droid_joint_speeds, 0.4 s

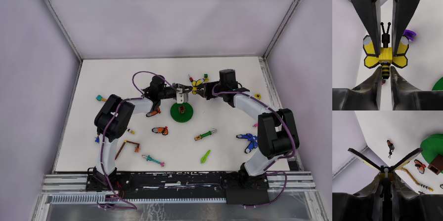R joints 13 96 61 -7 -17 97, 419 -118 143, 60 46 -65, -72 -4 -70, 17. L joints -32 122 71 40 46 53, 425 -80 134, 20 -97 -13, -72 -5 -70, 12. Camera -150 17 968, 48 2 -88, -1 -100 -3

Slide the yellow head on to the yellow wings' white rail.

[0.00, 0.01, 0.01, -0.01, 0.02, 0.01, 1.00, 0.05, -0.06, -0.09, 0.01, 0.05, 0.01, 0.74]
